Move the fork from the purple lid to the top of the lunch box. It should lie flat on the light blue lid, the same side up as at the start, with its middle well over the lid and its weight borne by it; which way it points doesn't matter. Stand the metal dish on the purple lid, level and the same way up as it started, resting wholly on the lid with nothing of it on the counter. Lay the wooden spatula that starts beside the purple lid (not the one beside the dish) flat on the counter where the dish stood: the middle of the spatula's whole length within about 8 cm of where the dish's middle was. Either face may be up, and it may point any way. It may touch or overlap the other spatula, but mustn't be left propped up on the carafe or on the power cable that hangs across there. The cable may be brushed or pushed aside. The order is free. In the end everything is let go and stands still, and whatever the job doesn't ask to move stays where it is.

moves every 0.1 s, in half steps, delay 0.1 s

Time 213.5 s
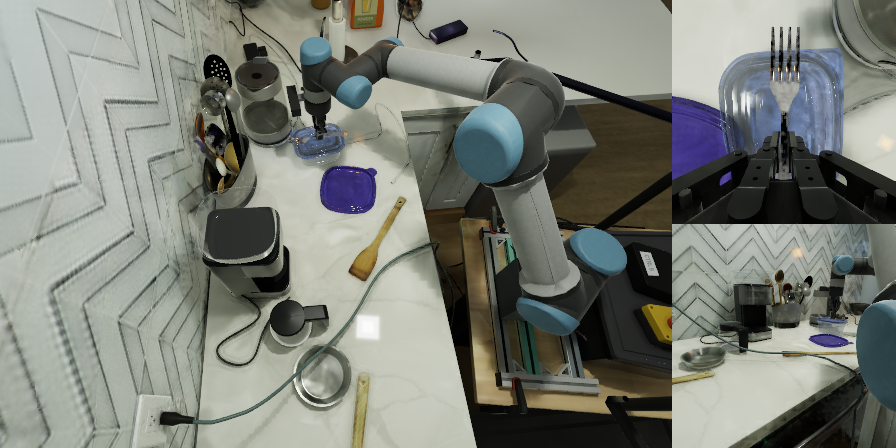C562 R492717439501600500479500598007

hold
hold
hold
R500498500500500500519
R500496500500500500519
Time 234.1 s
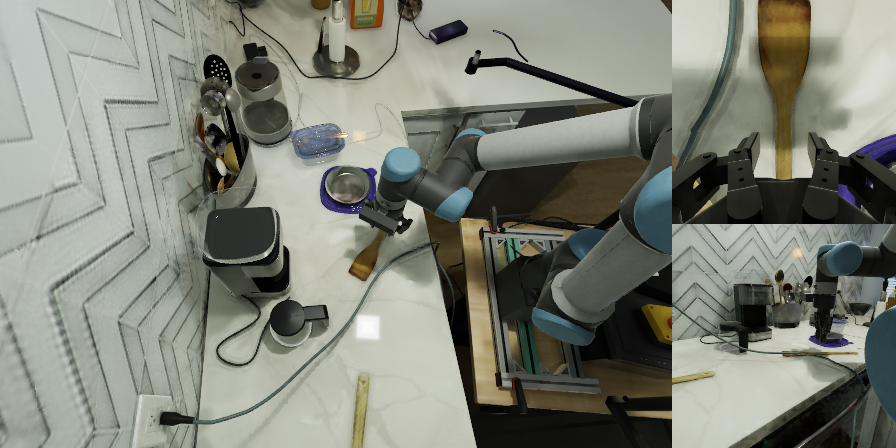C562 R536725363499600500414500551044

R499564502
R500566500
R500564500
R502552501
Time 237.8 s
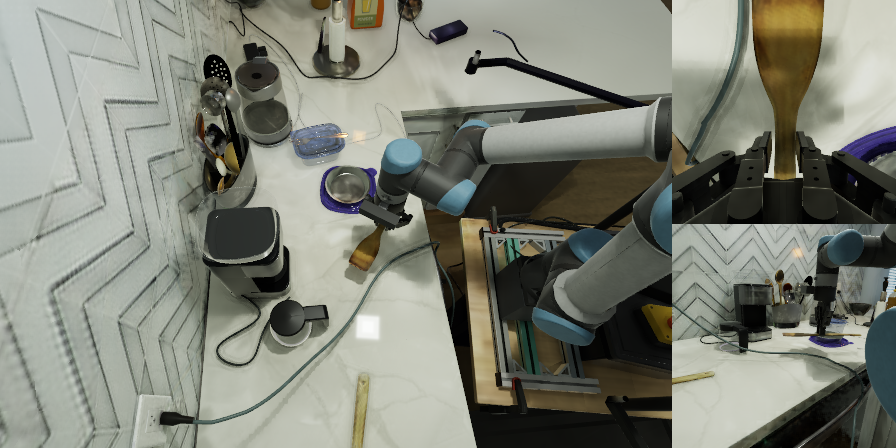C562 R536718363500600500414500550022

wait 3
R500502484
R501500469
R502498426
R506496387
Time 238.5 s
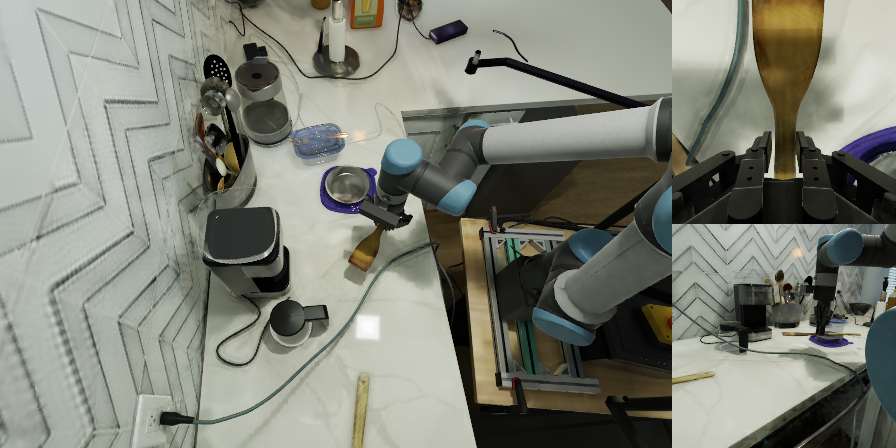C562 R536718361500600500414500551022

R503494343
R499494312
R491496291
R484498278
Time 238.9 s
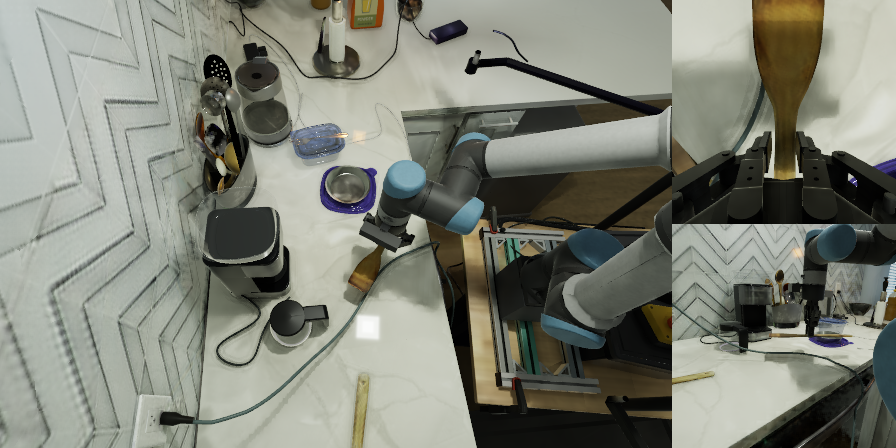C562 R535717346500600500414500551022

R471504273
R462508273
R449512275
R439514276
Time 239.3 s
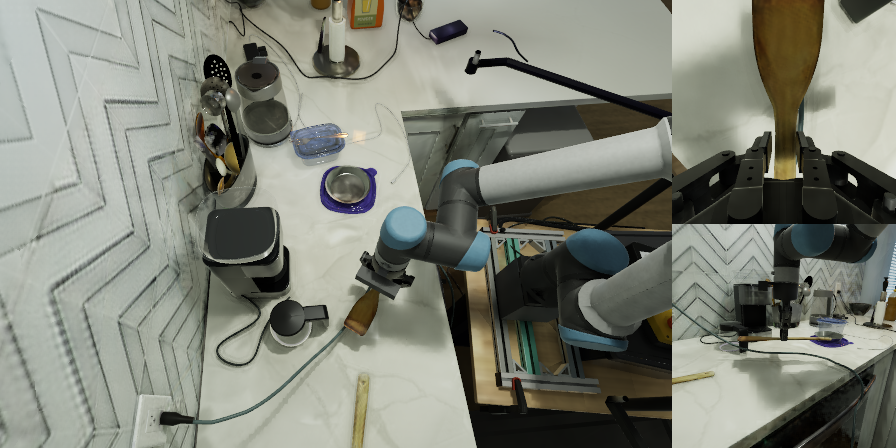C562 R532717319499600500414500551022

R427510281
R419508283
R406500290
R395494295
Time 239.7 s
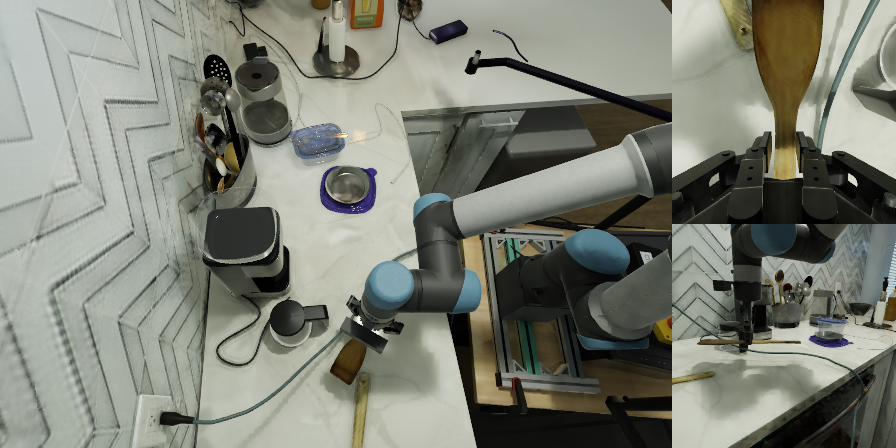C562 R521717290499600500414500551022

R385500308
R379508318
R397546351
R415580382
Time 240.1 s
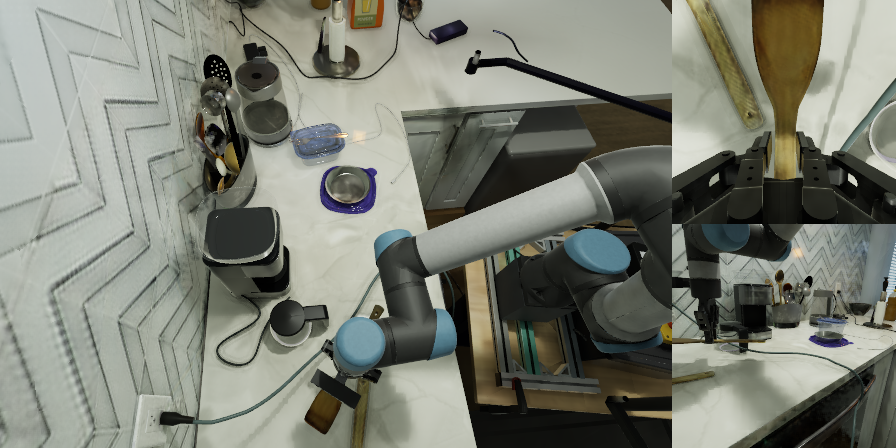C562 R507717268499600500414500551022

R445600421
R468606450
R484594471
R494580485
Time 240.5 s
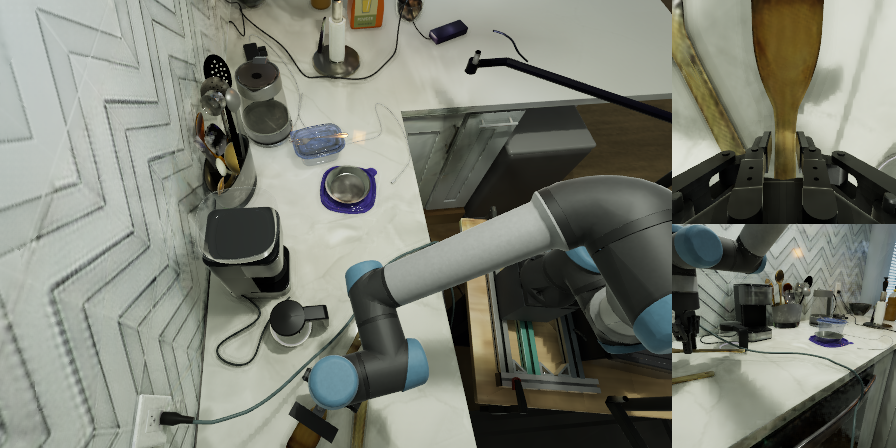C562 R501726260500600500414500551022

R499562490
R501550494
R505536496
R506526497
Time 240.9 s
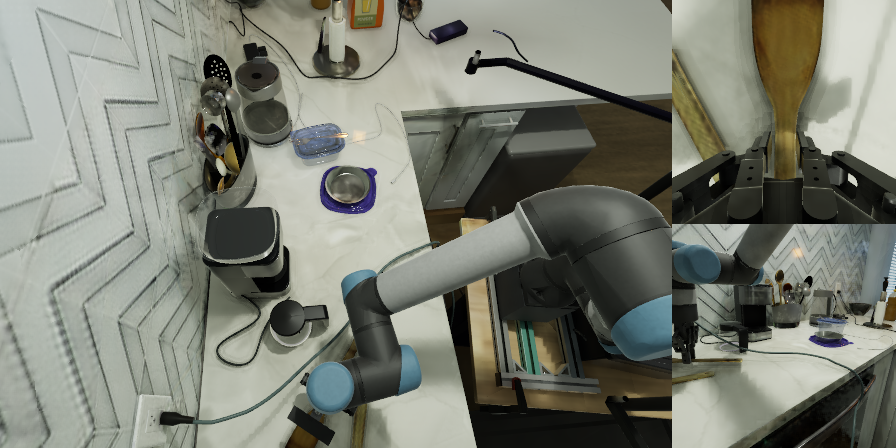C562 R499734258499600499414500551022

R506518497
R506514497
R506512497
R505510498
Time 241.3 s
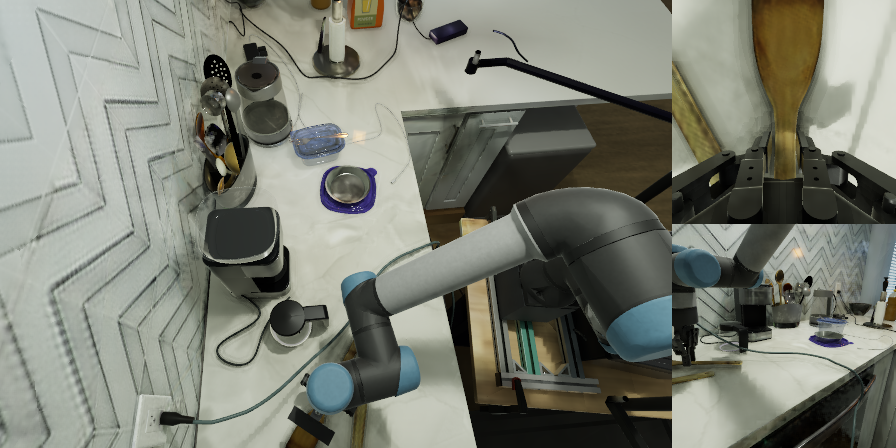C562 R499735258499600500414500551022

R505506498
R503504499
hold
hold
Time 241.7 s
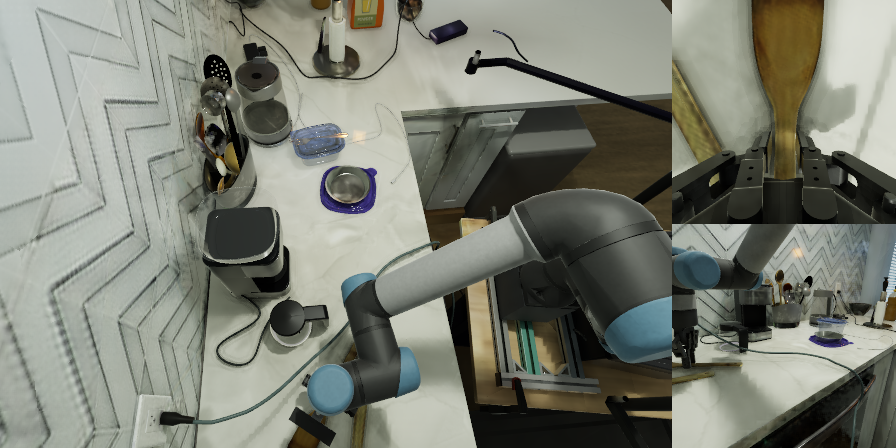C562 R500736258500600500414500550022

hold
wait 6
R499496502500500500518
R499496502500500500518
R499496502500500500518
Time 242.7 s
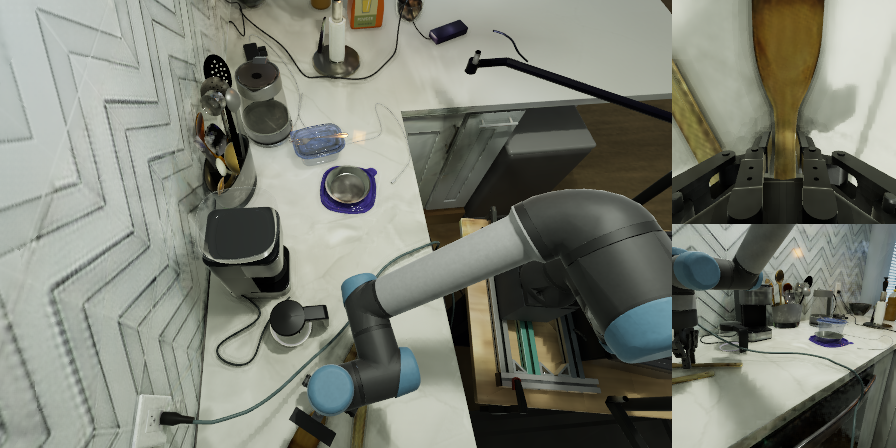C562 R500736258500600500414500550022

R497496501500500500518
R498482499500500500513
R501470498
R507438495
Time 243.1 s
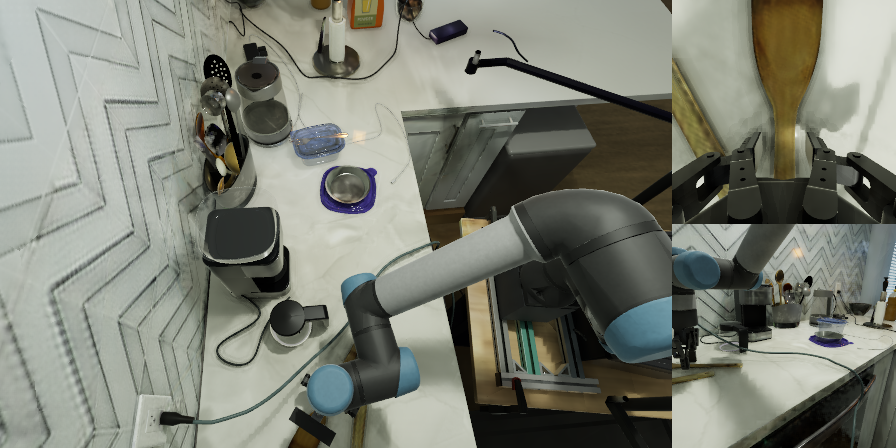C562 R500736258501600500414501550040

R513412489
R524374481502500501518
R535346474502500501518
R540338470501500503538
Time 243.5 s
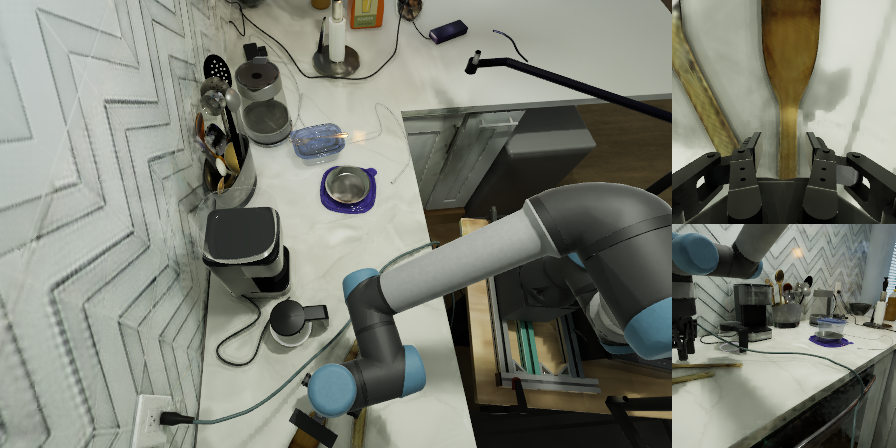C562 R502724257501600500414501550040

R543338469499500502538
R538366473499500502534
R531394476500500500527
R521430482500500500516
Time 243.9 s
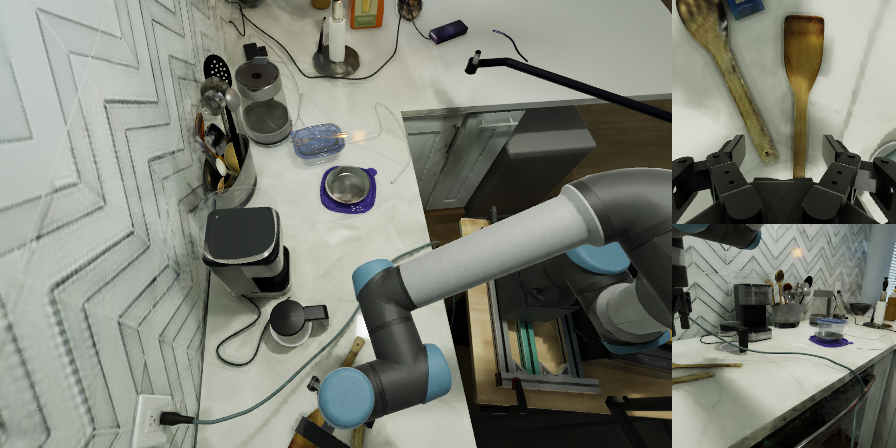C562 R507706254500600500414500551078

R514456487500500500507
R508476493
R505486496
R502492497
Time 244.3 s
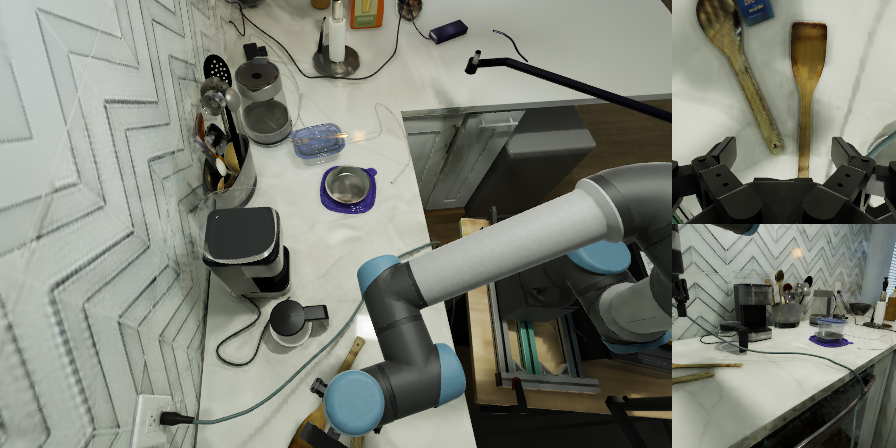C562 R508702253500600500414500551085

R502496497
R502496497
hold
hold
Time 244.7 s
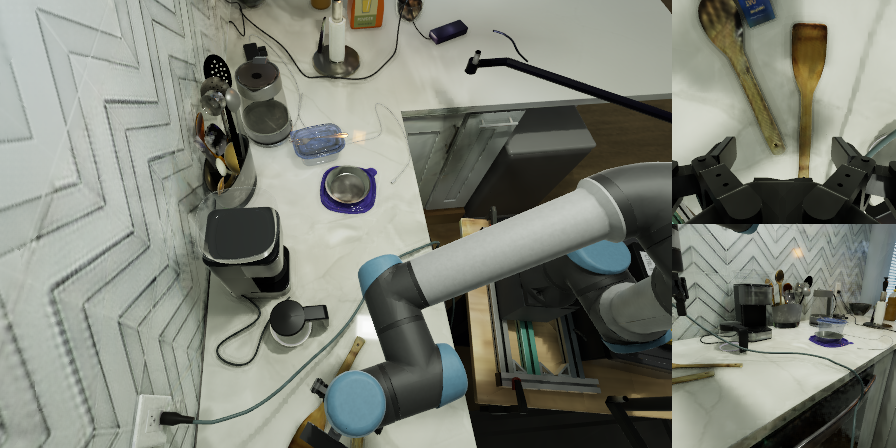C562 R508701252500600500414500551085

hold
hold
hold
hold
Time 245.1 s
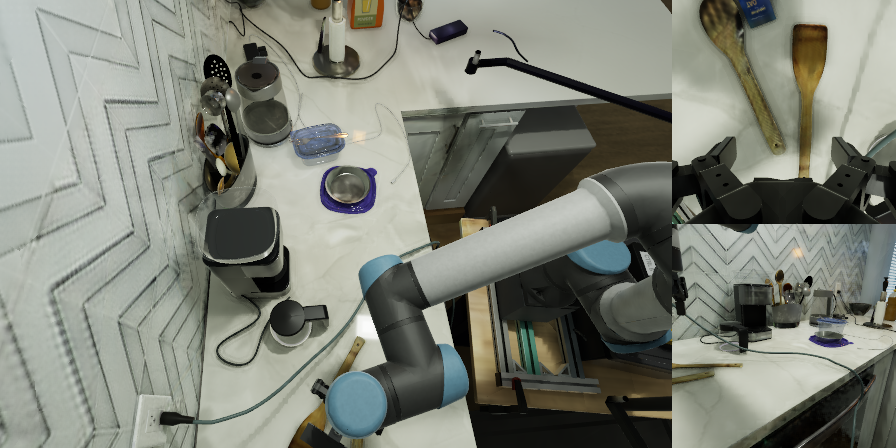C562 R508701252500600500414500551085

hold
hold
hold
hold
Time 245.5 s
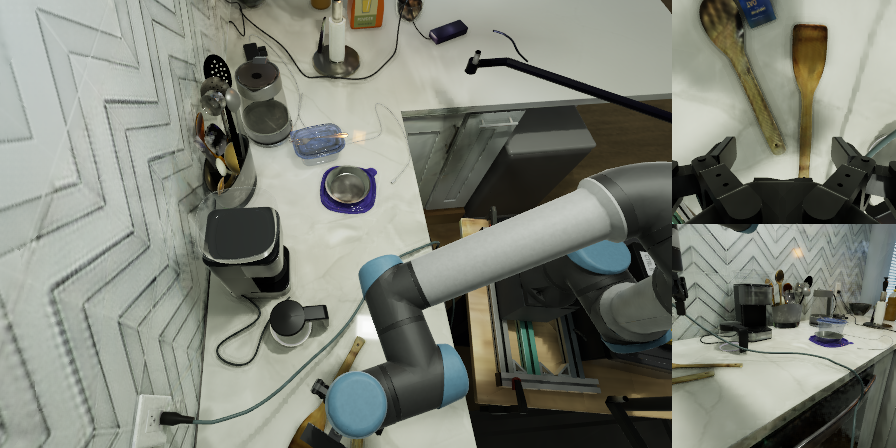C562 R508701252500600500414500551085

hold
hold
hold
hold
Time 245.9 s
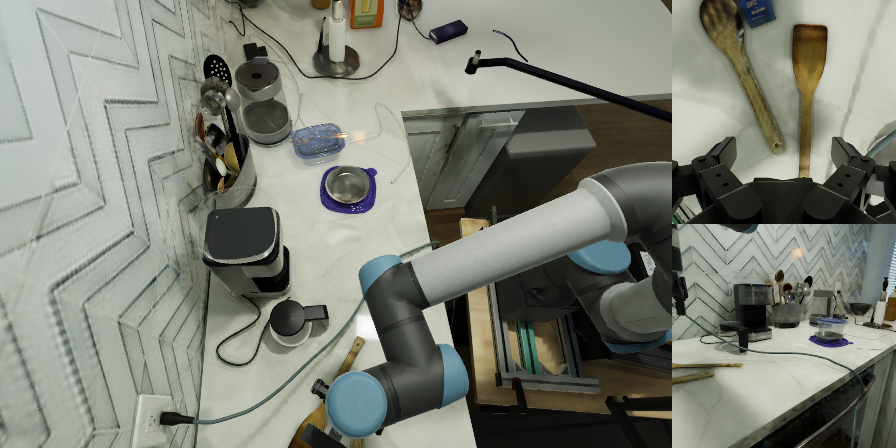C562 R508701252500600500414500551085

done
